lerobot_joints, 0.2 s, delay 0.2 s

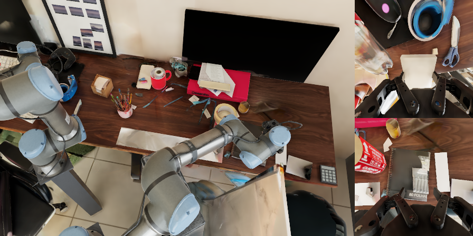R joints -87 -144 -54 -60 101 -41, 871 -256 77, 20 19 -96, 71 -70 0, 82. L joints -2 -80 -136 -63 104 54, 75 522 100, -24 -15 -96, 54 -84 0, 75. Camera 235 -535 1326, 27 43 -86, 86 -52 0
{"right_j1.pos": -86.8, "right_j2.pos": -143.6, "right_j3.pos": -54.4, "right_j4.pos": -59.9, "right_j5.pos": 100.8, "right_j6.pos": -41.4, "right_grip.pos": 94, "left_j1.pos": -1.6, "left_j2.pos": -79.5, "left_j3.pos": -136.1, "left_j4.pos": -63.3, "left_j5.pos": 103.7, "left_j6.pos": 54.4, "left_grip.pos": 86}

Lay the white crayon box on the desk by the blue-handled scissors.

{"right_j1.pos": -86.8, "right_j2.pos": -143.7, "right_j3.pos": -54.4, "right_j4.pos": -59.7, "right_j5.pos": 100.7, "right_j6.pos": -41.5, "right_grip.pos": 94, "left_j1.pos": -1.7, "left_j2.pos": -87.9, "left_j3.pos": -141.2, "left_j4.pos": -50.1, "left_j5.pos": 103.8, "left_j6.pos": 54.4, "left_grip.pos": 40}
